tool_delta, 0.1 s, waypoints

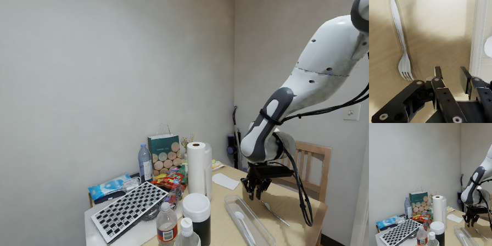R 300 435 563, -3 100 1, -99 -3 -13, 30. Camera 510, -1 15 99, 100 4 0

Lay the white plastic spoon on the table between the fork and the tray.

R539535480503502501499
